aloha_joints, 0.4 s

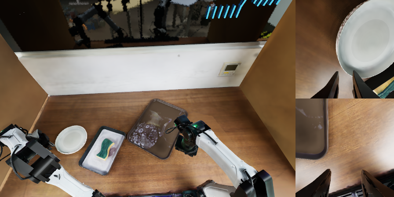R joints 22 74 59 -73 1 52, 200 -170 139, 5 0 -100, -48 -88 -2, 41. L joints 54 125 108 -76 19 12, 283 552 100, 22 -23 -95, 65 -69 31, 19. Camera -69 26 889, 65 -3 -76, -6 -100 -1
[0.945, 2.185, 1.888, -1.329, 0.323, 0.216, 0.21, 0.378, 1.289, 1.029, -1.269, 0.016, 0.904, 0.44]

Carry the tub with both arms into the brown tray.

[0.901, 2.073, 1.722, -1.255, 0.340, 0.363, 0.21, 0.576, 1.402, 1.114, -1.215, 0.004, 1.116, 0.44]
